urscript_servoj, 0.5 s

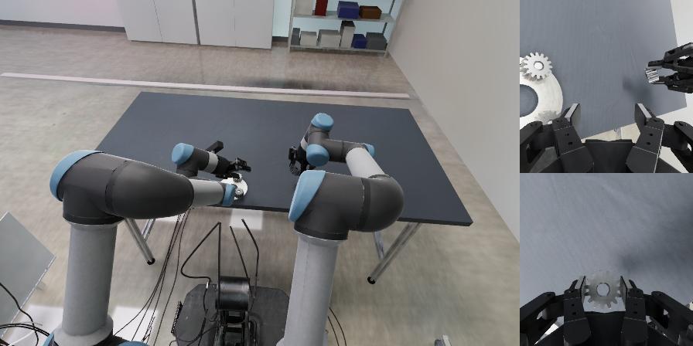R joints -186 -47 70 -119 -77 36, 788 -134 105, 12 22 -97, -63 -73 -24, 40. L joints -191 -53 101 -176 -127 -30, 704 95 140, 37 -69 -63, -7 -69 72, 62. Camera -82 -15 947, 70 3 -71, 8 -100 3
servoj([-3.2396, -0.8127, 1.2245, -2.0805, -1.3435, 0.6222]) # right
rq_move(136) # right
servoj([-3.3420, -0.9233, 1.7562, -3.0719, -2.2165, -0.5200]) # left
rq_move(68) # left

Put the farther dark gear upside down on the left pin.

servoj([-3.2716, -0.8689, 1.2435, -1.7176, -0.6972, 1.0430]) # right
rq_move(255) # right
servoj([-3.2876, -0.6613, 1.5854, -3.8985, -2.5075, -1.5715]) # left
